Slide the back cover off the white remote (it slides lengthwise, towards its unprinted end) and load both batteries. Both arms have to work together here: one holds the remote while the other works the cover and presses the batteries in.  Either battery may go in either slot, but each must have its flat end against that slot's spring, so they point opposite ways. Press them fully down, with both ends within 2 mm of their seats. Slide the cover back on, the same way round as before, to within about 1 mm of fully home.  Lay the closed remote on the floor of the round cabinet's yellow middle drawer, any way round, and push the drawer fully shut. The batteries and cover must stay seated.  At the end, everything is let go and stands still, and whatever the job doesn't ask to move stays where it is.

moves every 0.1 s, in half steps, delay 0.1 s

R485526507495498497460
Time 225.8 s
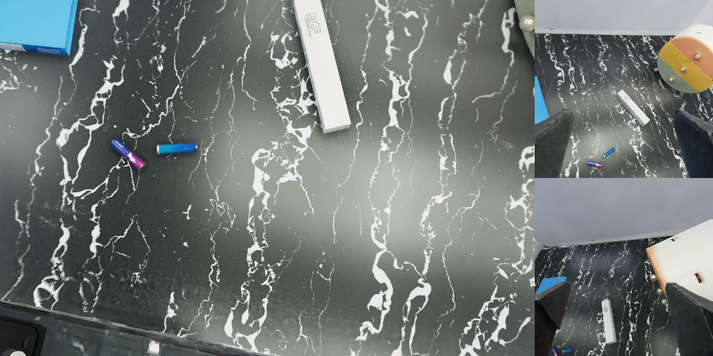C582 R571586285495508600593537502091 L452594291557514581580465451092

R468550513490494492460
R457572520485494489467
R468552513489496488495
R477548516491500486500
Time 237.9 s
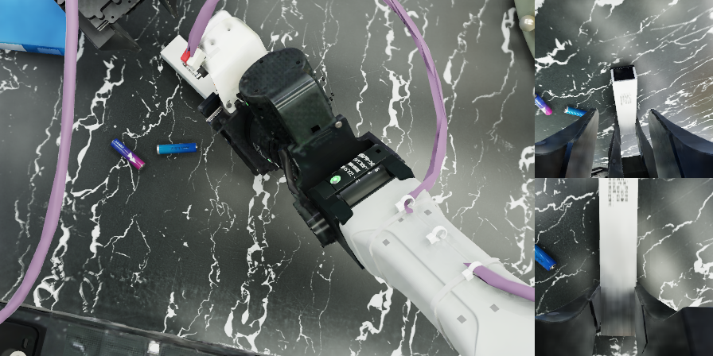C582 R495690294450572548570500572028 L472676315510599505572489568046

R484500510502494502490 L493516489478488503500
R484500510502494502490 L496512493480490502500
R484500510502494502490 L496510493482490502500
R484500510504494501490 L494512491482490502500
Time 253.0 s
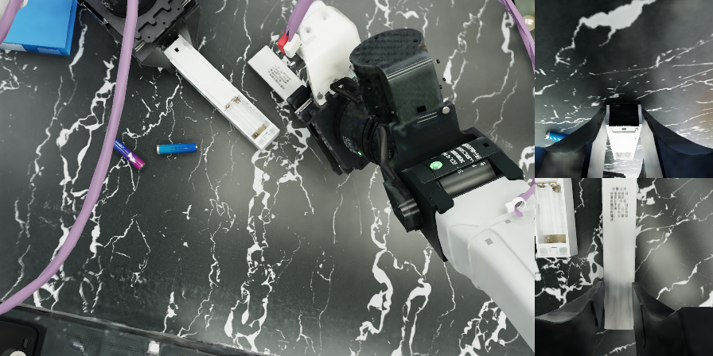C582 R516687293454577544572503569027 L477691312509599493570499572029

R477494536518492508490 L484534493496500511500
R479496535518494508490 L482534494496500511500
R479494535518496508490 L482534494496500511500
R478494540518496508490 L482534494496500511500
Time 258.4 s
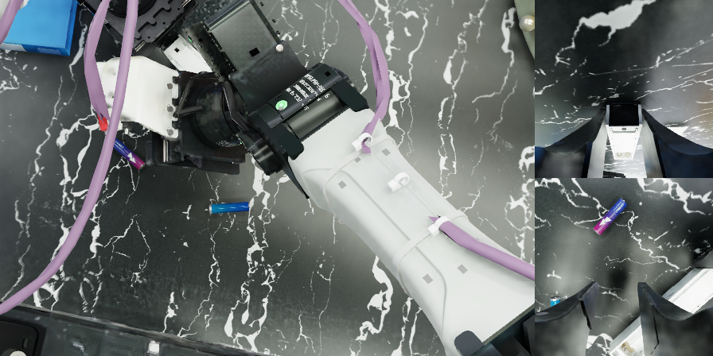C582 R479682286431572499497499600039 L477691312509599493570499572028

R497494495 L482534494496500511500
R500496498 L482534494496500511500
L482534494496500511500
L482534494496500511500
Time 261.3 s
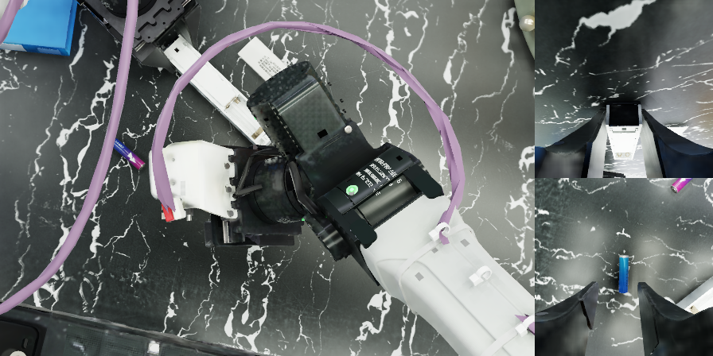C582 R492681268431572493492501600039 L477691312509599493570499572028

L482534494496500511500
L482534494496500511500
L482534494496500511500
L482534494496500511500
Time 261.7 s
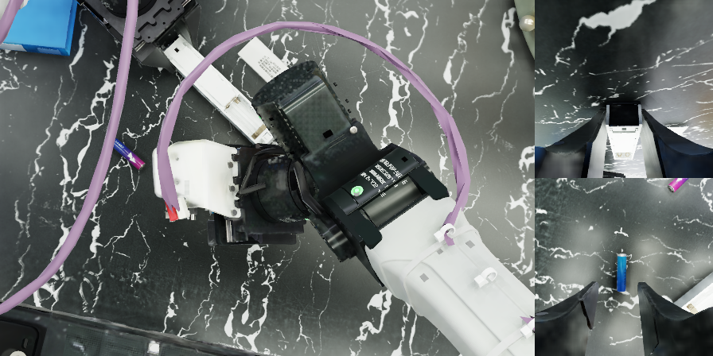C582 R492681268430571494492500600039 L477691312509599493570499572028

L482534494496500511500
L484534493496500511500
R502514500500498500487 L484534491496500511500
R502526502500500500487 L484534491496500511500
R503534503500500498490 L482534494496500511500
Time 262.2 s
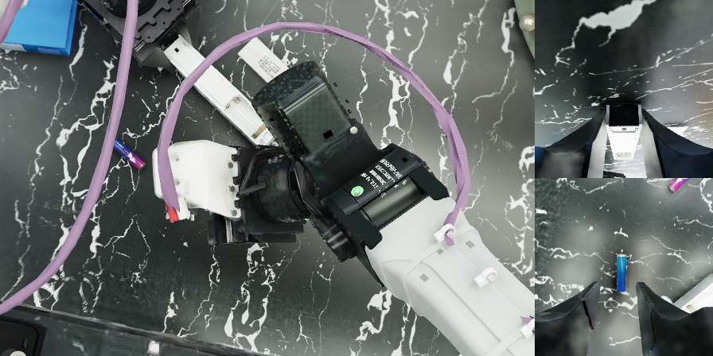C582 R492681268430571494491500600027 L477691312509599493570499572028

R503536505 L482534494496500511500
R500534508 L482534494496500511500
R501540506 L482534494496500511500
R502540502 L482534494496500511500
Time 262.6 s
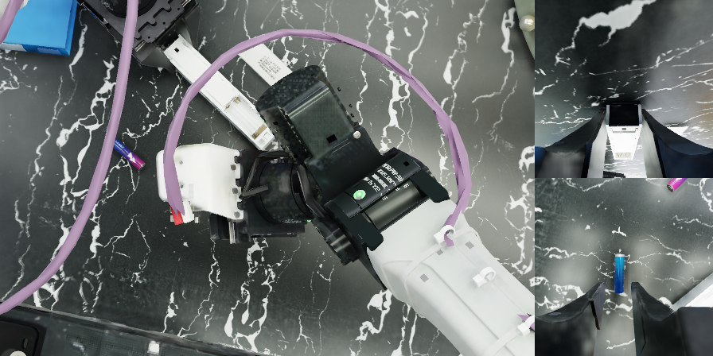C582 R492682269429570495491498600027 L477691312509599493570499572028

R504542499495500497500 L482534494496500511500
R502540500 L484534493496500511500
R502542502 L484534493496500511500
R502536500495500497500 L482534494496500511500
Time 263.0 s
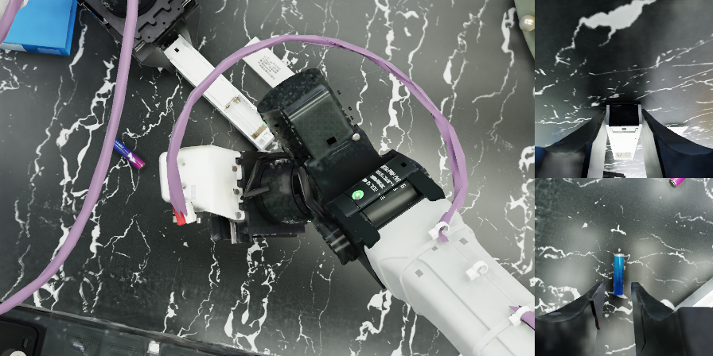C582 R492685269429570495491498600027 L477691312509599493570499572028

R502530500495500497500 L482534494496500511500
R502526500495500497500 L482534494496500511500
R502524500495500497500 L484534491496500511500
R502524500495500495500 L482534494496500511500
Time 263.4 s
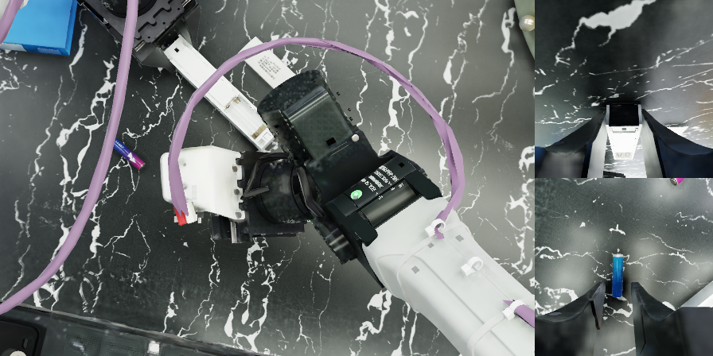C582 R492686269429570495491497600027 L477691312509599493570499572028

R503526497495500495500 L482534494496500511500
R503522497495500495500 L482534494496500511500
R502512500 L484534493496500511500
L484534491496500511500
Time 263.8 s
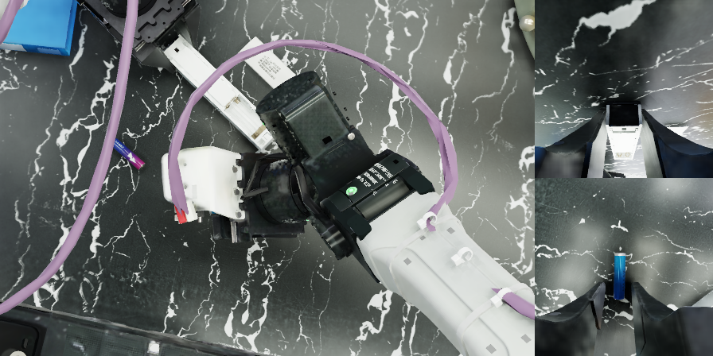C582 R492689269430571494491500600027 L477691312509599493570499572028

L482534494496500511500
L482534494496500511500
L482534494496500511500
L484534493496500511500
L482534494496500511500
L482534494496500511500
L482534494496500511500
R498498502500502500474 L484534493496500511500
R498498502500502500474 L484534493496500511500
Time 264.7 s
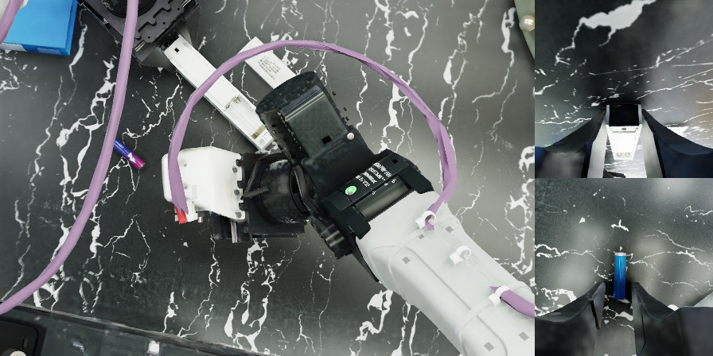C582 R492690269430571493491500600018 L477691312509599493570499572028

R498498502500502500483 L482534494496500511500
R500498502500502500492 L482534494496500511500
R500498502500502500492 L482534494496500511500
R500498502500502500492 L484534491496500511500
L482534494496500511500
L482534494496500511500
R500476502499512496492 L482534494496500511500
R500454502498524492492 L484534493496500511500
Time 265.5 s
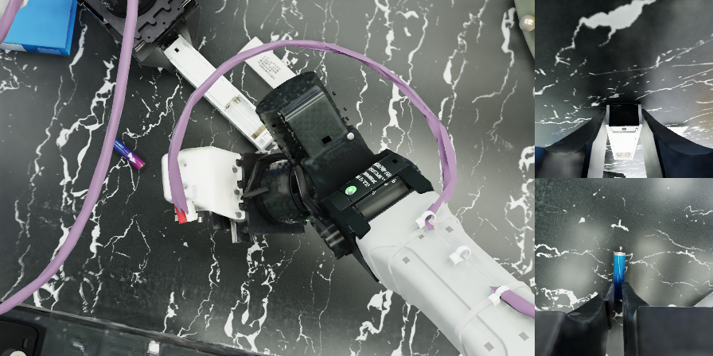C582 R492690269430571494492501600009 L477691312509599493570499572028

R504434509495536489492 L482534494496500511500
R508418517497546488492 L482534494496500511500
R507428523497548488492 L482534494496500511500
R512450524495552485492 L484534491496500511500
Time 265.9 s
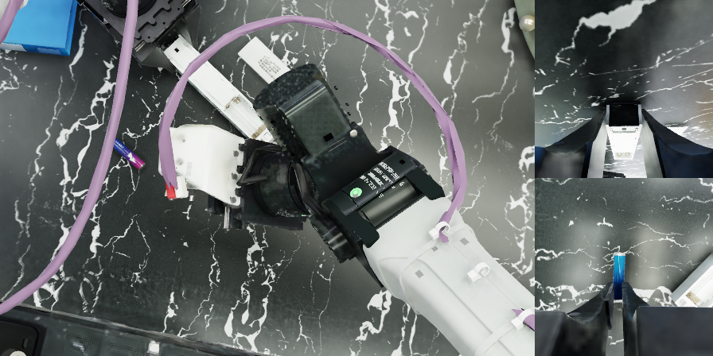C582 R493683272434575504508502600009 L477691312509599493570499572028

R521476528492552483492 L484534491496500511500
R526488531490554482492 L482534494496500511500
R527492539492554483492 L482534494496500511500
R527498545492554483492 L482534494496500511500
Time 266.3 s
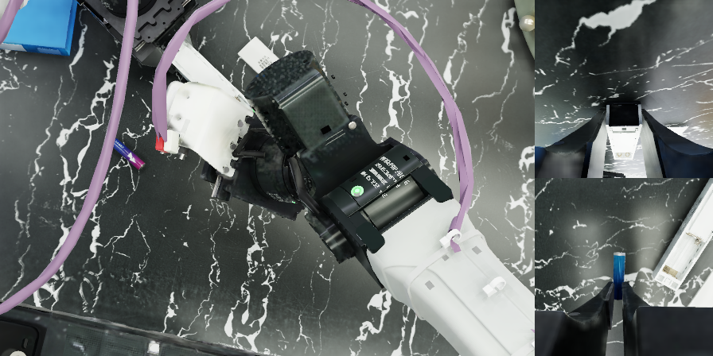C582 R496678277441579517531503595009 L477691312509599493570499572028

R522504532495540487492 L482534494496500511500
R523512530493538485492 L482534494496500511500
R524512525493536485492 L482534494496500511500
R522508532495534487492 L484534491496500511500
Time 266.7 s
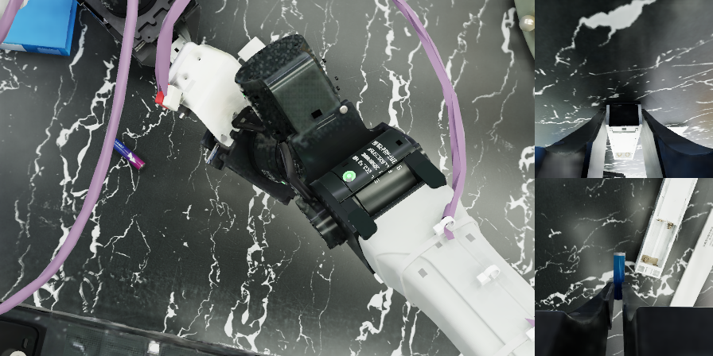C582 R498678282451583526549502587009 L477691312509599493570499572028

R518504525498526490492 L484534493496500511500
R519504520498524492492 L482534494496500511500
R518504516496522493492 L482534494496500511500
R515504521496522493492 L482534494496500511500
